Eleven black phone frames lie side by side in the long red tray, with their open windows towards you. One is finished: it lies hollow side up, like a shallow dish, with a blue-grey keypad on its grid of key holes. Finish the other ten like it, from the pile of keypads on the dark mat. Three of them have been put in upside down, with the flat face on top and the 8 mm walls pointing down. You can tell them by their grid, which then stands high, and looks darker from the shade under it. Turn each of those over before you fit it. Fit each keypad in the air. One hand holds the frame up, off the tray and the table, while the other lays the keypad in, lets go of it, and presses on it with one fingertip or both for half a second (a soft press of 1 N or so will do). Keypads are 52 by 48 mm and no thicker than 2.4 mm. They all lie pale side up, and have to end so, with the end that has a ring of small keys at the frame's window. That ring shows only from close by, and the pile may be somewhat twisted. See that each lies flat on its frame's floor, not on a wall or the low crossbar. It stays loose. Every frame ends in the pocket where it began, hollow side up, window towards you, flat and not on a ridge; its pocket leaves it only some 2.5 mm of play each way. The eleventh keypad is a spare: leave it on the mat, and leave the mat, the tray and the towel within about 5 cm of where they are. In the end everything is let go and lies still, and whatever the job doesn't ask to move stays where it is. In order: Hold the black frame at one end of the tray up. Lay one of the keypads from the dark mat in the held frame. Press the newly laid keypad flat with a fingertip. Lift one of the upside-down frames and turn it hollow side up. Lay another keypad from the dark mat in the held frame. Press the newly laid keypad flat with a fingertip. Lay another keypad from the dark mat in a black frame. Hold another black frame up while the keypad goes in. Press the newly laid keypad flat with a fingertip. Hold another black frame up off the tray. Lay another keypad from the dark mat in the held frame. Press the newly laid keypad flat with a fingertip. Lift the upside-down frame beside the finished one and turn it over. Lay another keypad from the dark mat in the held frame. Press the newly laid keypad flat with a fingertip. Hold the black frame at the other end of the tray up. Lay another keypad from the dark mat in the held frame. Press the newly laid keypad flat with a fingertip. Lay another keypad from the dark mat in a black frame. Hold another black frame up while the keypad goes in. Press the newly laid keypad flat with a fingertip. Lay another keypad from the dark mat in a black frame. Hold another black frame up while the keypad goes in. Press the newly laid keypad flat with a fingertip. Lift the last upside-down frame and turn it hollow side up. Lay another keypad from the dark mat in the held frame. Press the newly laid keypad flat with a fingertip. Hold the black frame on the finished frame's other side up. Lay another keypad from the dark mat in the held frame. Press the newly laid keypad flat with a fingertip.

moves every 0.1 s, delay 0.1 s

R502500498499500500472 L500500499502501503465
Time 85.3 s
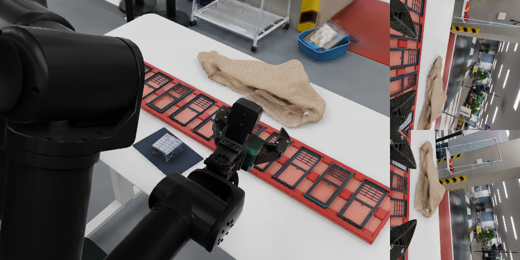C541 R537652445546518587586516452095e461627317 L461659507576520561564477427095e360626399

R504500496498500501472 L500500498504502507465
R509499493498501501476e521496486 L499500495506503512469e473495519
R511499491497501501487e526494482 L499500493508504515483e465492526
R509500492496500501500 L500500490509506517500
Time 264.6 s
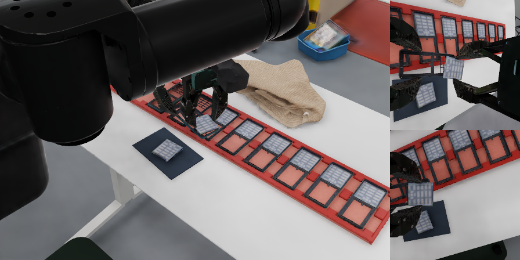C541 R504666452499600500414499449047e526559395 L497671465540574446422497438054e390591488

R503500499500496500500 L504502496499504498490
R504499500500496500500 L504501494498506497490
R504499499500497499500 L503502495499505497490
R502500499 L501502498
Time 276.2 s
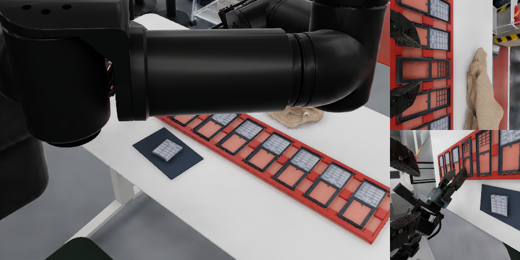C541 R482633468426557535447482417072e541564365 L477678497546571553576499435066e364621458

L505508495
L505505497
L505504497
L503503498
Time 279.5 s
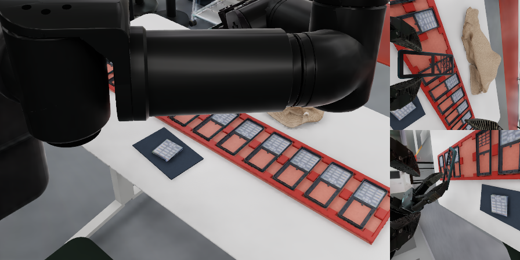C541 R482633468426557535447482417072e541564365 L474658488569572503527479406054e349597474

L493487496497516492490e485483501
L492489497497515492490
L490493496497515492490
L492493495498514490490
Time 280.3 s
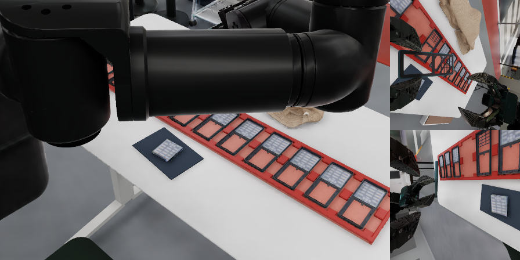C541 R482633468426557535447482417072e541564365 L469649482580548465476472407054e341590474

L492503494498511486490
L493504494498509488490
L495503496498506492490
L496502497499505491490
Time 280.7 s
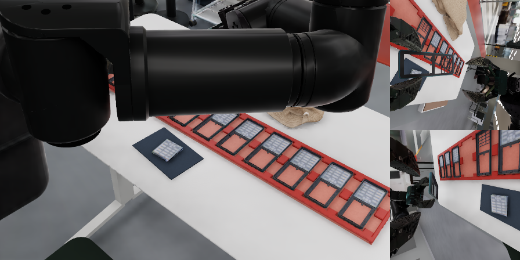C541 R482633468426557535447482417072e541564365 L467649479582533452459475412054e342596471

L495501495499507488490
L495503495498506491490
L497503498498504493490
L498500498499503492490
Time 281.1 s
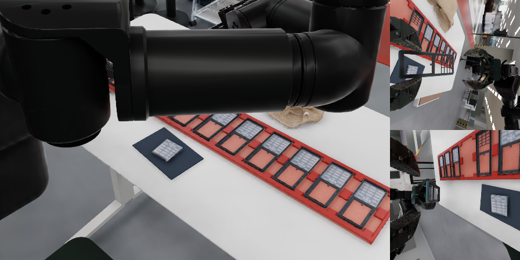C541 R482633468426557535447482417072e541564365 L465648477581520445448480417054e345601469

L499501499500502495490
hold
hold
hold
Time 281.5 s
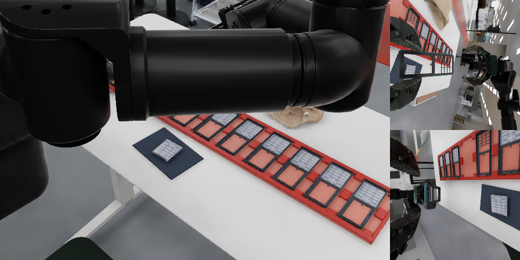C541 R482633468426557535447482417072e541564365 L464649477581517444446482417054e347604468

hold
R496504502
R492507504
R487511506
R487511506
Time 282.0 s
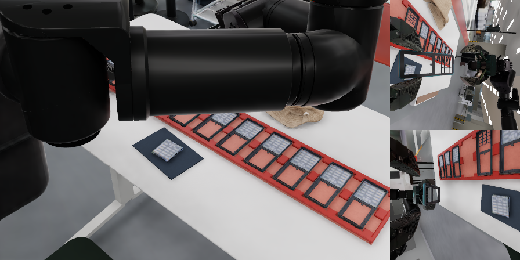C541 R480635469426557536447483417072e541565367 L464648477581517444446482418054e347604468

R488511505
R492508503499500501500
R493507502
R494506503
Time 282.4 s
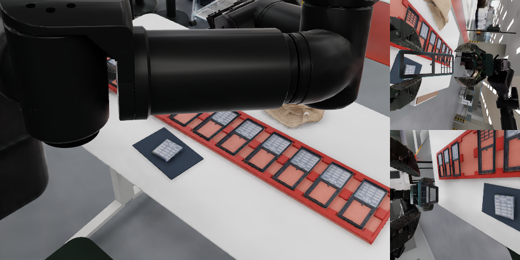C541 R476638471426557535447482417072e539567370 L464648477581517444446482418054e347604468

R493506503
R494506502
R496505501
R498503500500500500468
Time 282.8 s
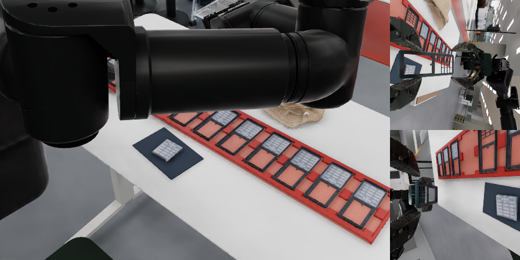C541 R474639472426557535447481417072e539568371 L464648477581517444446482418054e347604468

R499502500500500500468
R499502500500500500474
R499502500500500500487
R499502500500500500487
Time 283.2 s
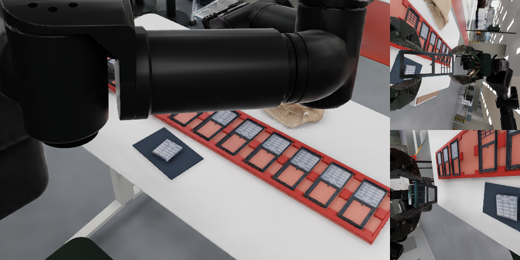C541 R474639472426557535447481417054e539568371 L464649477581517444446482418054e347604468

R499502500500500500487
L500499499500500500529
L500499499500500500529
R500501500489508505490 L500500500504496498524
R500500500479516510490 L499502502508493497511
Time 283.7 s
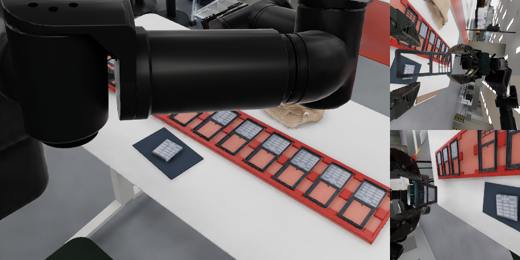C541 R474641471426557535443474422054e538568372 L465648478582517446448485416079e346603467

R500496502471523515490 L498502499511491495500
R501495503466527517490 L498501499513490494500
R501495503465528518490 L497502497513490494500
R501495503465528518490 L497502498514489493500
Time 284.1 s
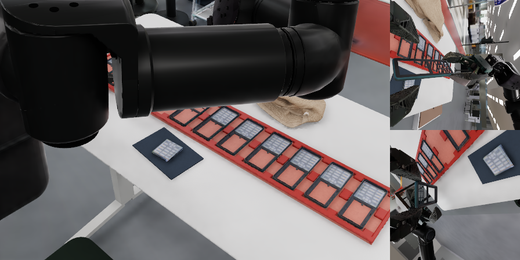C541 R473640471426557535434432469054e537568376 L465648478591518462460506408082e340602463

R502498503465528518490 L497502497514489493500
R502498503465528518490 L497502497513489494500
R502500501467526517490 L498501498513489494500
R501502499478517511490 L498502498508494496500
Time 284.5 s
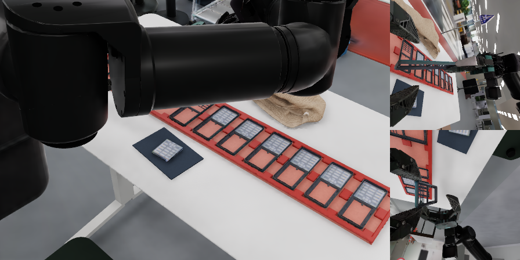C541 R473639472426556537454418533054e535570379 L465648478597514481478529407082e335602458

R501503499476518512490e502497498 L499502498508494496500
R501501499467525516490e504495493 L499500502512490494500
R502502497462528518490 L498501498513489493500
R500501495470522515490 L499501498510492495500
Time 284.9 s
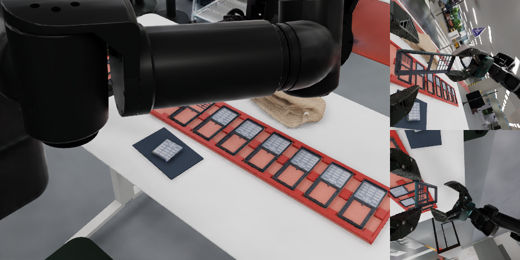C541 R474639473426556537489436576054e536569377 L465648478600508495492545411082e334604454

R498500496480515510490 L499501499507495497500
R499498499491507505490 L499499501503497498500e499506489
R499498499498502502490 Le499504492
R501498500
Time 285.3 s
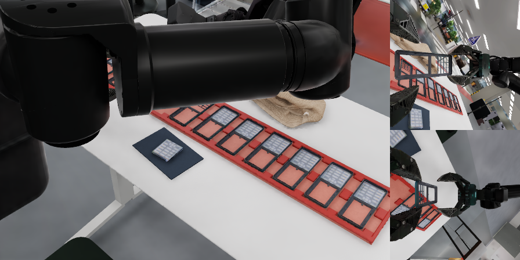C541 R473640472426557536504450586054e537568375 L465648478600505500497549413082e333606449

hold
hold
hold
hold
L499502500500500501485
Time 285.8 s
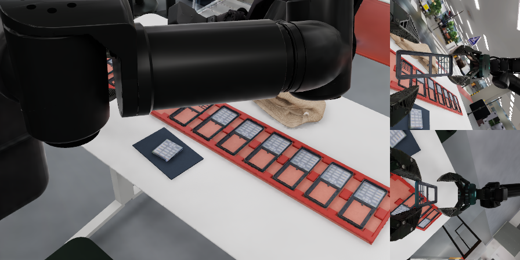C541 R474639472426556537505450586054e538568374 L464648478600505500497550413082e333606449

L499503501500501501485
L499503501500501501488
L499502502500500501494
hold
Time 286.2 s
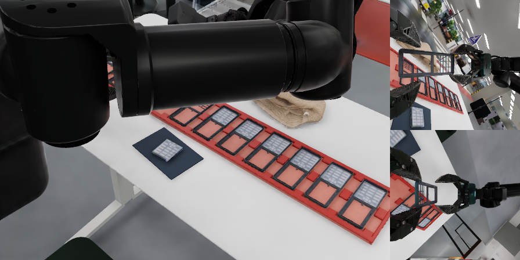C541 R474639472426556537505450586054e538568374 L464649478600506499496549413068e333606449

hold
L500500500500500500473
L500500500500500500473
L500500500500500500479
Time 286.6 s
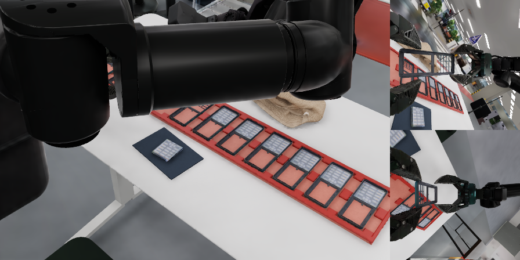C541 R474639472426556537505450586054e538568374 L464649478600507499496549413054e333606449

L500501500500501500487
R500500501500499500515 L500501500500501500487
R500500501500499500515 L500501500500500500487
R502498499500500500512 L498503500
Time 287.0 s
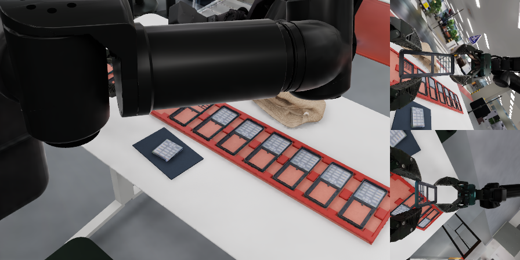C541 R474639472426556537504450586062e538568374 L464649478600507499496549413054e333606449

R504496497500500500506 L496503502
R510497494497501498500 L493506503500501502490
R512499492495502497500 L491509504500501504490
R508509489491505495500 L491510502499503508490
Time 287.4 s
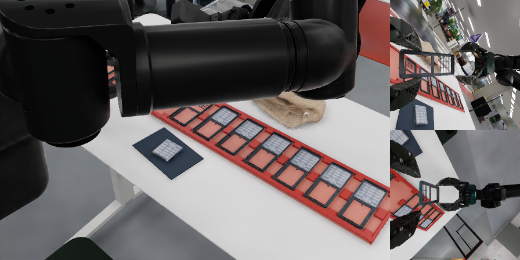C541 R477638470428559536505453588068e538565373 L462651478600509498493549413054e332604451

R504519488487507492500 L493510499498504511490
R500522486485507491500 L495507497498505512490
R500522486485507491500 L495508495498506512490
R499522486486507492500 L495507496498506512490
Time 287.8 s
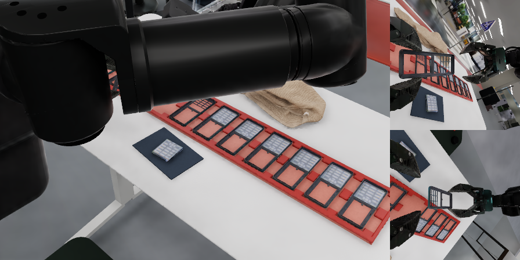C541 R479647466440574531512470595068e539560373 L459656477596526490479544413054e330597456

R499522486487508491500 L496507496498506512490
R500523487487509490500 L496507496498506511490
R499522487487509491500 L497507497498506511490
R500523488488510491500 L496507497498506511490
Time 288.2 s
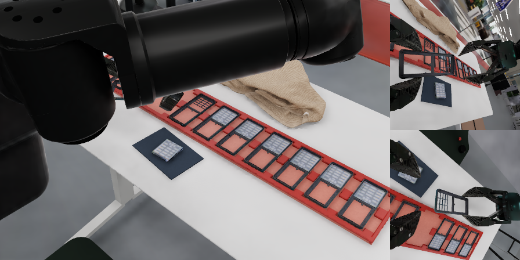C541 R480657461455586523523486596068e537556378 L457661475589543481465535413054e330590462

R500523488489510490500 L497505497498506511490
R499525486492512491500 L497506497497506511490
R499527486494514492500 L497505498497507511490
R498527485492513492500 L497506499497507511490
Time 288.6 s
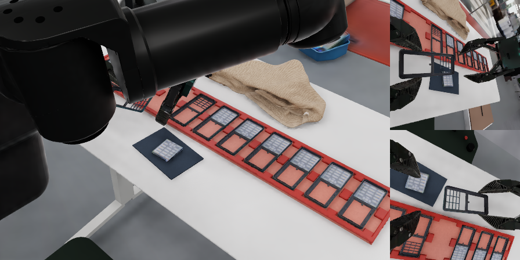C541 R482668456472594520541493591068e533556385 L454665473578556471451524416054e332588466

R497524487491511491500 L498505499498506510490
R498520491491510490500e482519525 L499505498497506510490
R498518492490509490500e480521525 L499505497497507509490
R495510497494506494500 L502502501498504505490
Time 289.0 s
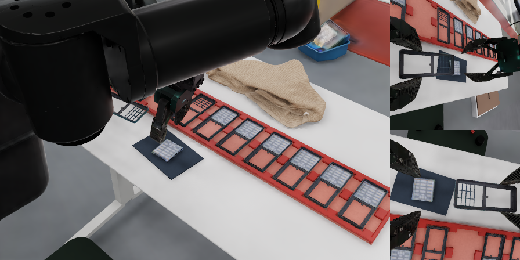C541 R483677450490599509554498584068e527562393 L452669471564566461440511421054e335590468

R496508500496504496500 L501502501499502504490
R500510498496505495500 L499503500498503505490
R498510497496504495500 L500502499498504504490
R498508498496503497500 L501502501499503503490
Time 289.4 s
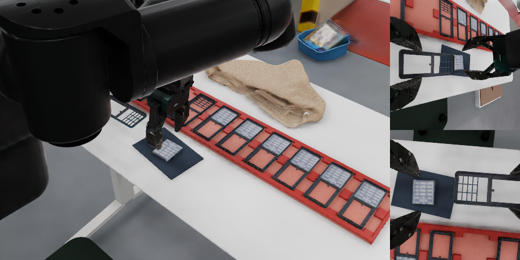C541 R483680449498600504559498581068e522566399 L451670471558569456436505423054e338593469

R498505500497502498500e493513504
R499506500e496514501 L501501501499501502490
R495508500500501500500 L500502500499502503490
R498508500499502500500 L501501500499502503490
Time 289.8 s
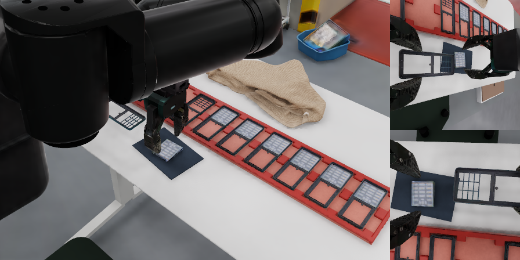C541 R483682449501600502560498580068e520570400 L450671470553571454434501425054e339594470

R497506500
R499503501 L502499502
hold
hold
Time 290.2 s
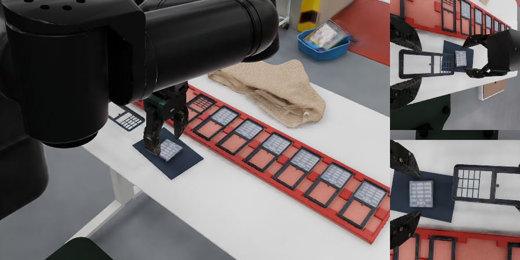C541 R483684448500600500561500579068e519571401 L450672471552571453433500425054e341595470

hold
hold
hold
hold
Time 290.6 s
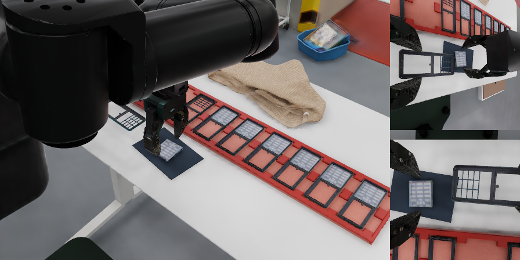C541 R482684449500600500561500579068e519572401 L451671471552571453433500425054e341595470

hold
R500500500500500499478
R500500500500500499478
R499499500500500500482
R500499500500500500493
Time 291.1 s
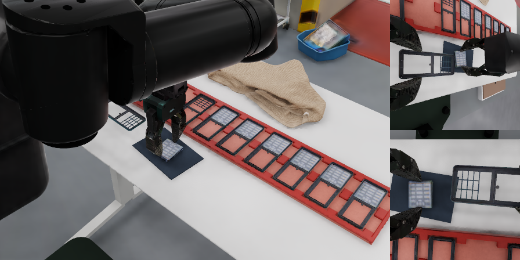C541 R482684449501600500561499579051e518572401 L451671471552571453433500425054e341595470

R500499500500500500495
R500499500500500500495
R500499500500500500495
R500500500500500500505
R500500500
hold
R500498500 L502500498
R500495500 L504500496
R501489500502498501500 L508500492
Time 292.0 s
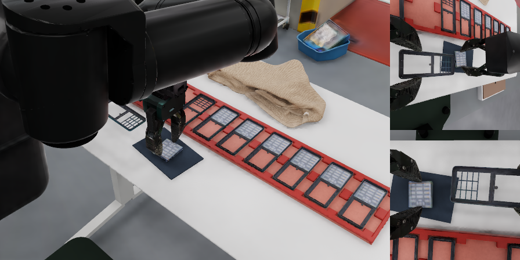C541 R482683448501600500561500579051e520570400 L451672470552571453433500426054e341596470

R501485500503496501500 L511500490
R502481499505490502500 L513499489
R501479497507485504500 L512499490
R505480494508483503500 L512499490
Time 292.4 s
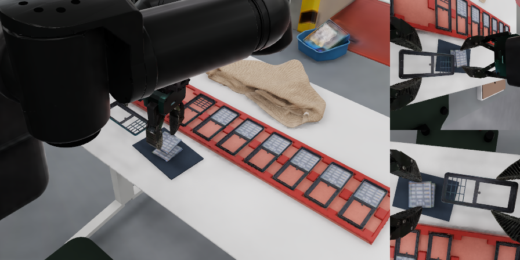C541 R482676448496600507550496586051e525565396 L456672466552571453433500426054e343598469

R505482493508483503500e523481472 L512499490
R504485492508483503500e521484471 L513499489
R504487492509484502500 L513499490
R504490492509484501500 L512499489
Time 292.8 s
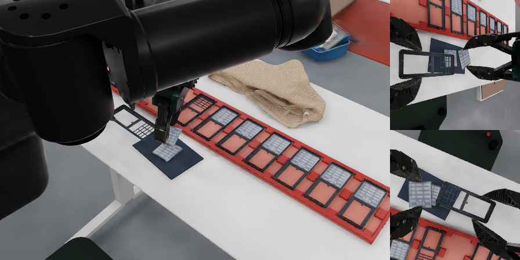C541 R483669446489598518528485595051e533557385 L460672462552571453433500426054e346602469

R504492492509484501500 L512499490
R505495491505484499500 L512499490
R506498490501484496500 L513499490
R505499492498484493500 L512499490
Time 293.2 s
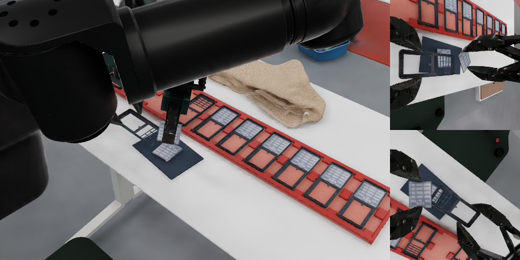C541 R485666444485596523505477597051e536550379 L465672458552571453433500426054e349605468

R504500492496483492500 L512499489
R504500494496482492500 L512500490
R507501495496483492500 L513499489
R506501494495483493500 L512499490
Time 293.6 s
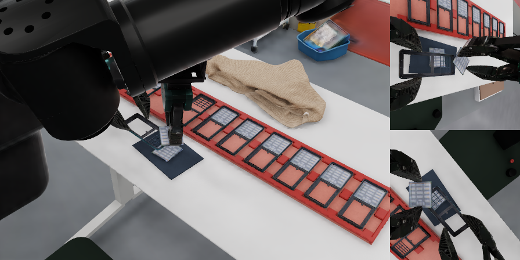C541 R486666441490598515479484596051e533544383 L470672454552571453433499426054e353608468

R506501494495483493500 L512499490
R506501495495483493500 L512500490
R505501495494483494500 L512499489
R506501495495483495500e496499506 L512499490
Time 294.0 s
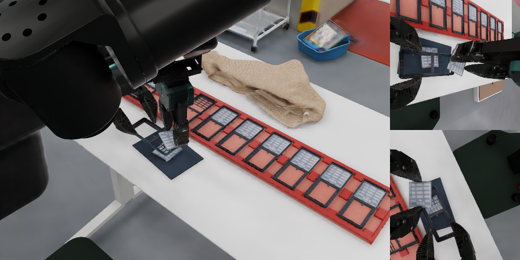C541 R487666438496600505454494589051e529540388 L474672450552571453433500426054e356611467

R507500496497484496500e500502501 L511499491
R503501497498490498500 L508499494
R503501498499492499500 L506499495
R503501497499491499500 L506500496
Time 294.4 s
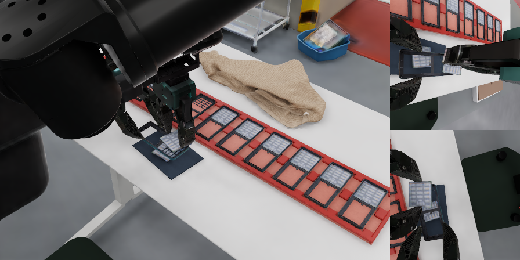C541 R488666437499600501439498579051e528540389 L478672447552571453433500426054e359613466

R504501497499491499500e504504496 L506500495
R504501497500491499500e505506495 L506499495
R502501498500492500500 L506499496
R501501497500491500500 L506499495
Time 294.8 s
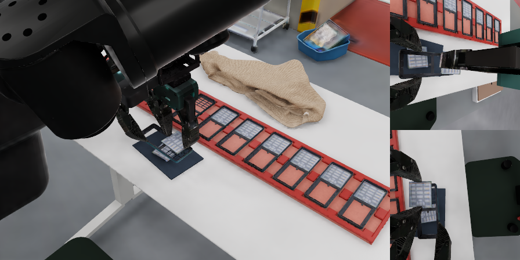C541 R489666435500600501430499571051e529540388 L480671445552571453433500426054e361614466

R503501499500495500500 L504500498
R502501499
hold
hold
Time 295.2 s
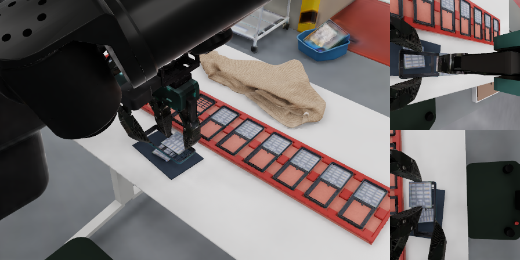C541 R490666435499600501427499568051e529541388 L481671444552571453433500426054e362614466

hold
R501503500
R500506500500500499500
R499510499500500498500
R498511499
R498508498e505513498
R500505499e506513495
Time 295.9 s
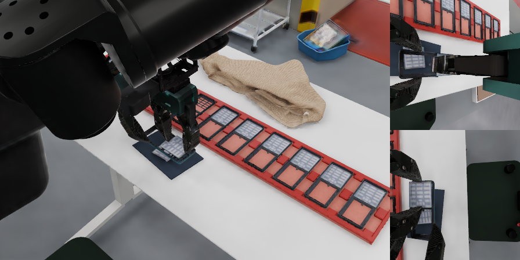C541 R490670435502600501426501568051e529543389 L481671444552571453433500426054e362614466

R499504500
R499502501
hold
hold
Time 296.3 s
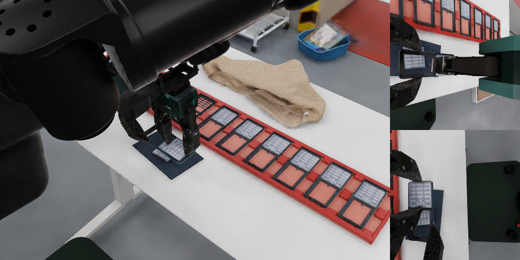C541 R489670435501600501427500568051e530545388 L481671444552571453433500426054e362614466

hold
R500501501501500499514
R500500501501500499507
R498498498500500500505
R500496499e504503495
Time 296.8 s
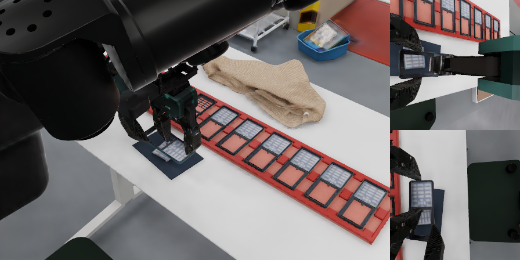C541 R489670435502600501427500568059e530545388 L481671444552571453433500426054e362614466

R500496500500500500466e504504494
R499499501500500501466
R499502501500500500473
R501505501501501500489
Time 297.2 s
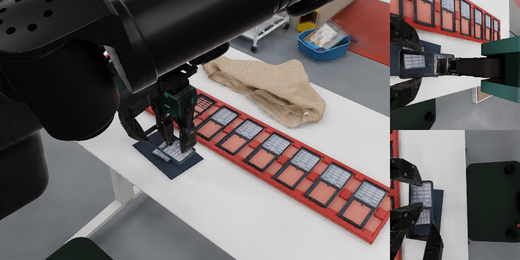C541 R489670435501600501427500568028e531546387 L481671444552571453433500426054e362614466

R500505500
R501504500
R502502500
R502501500
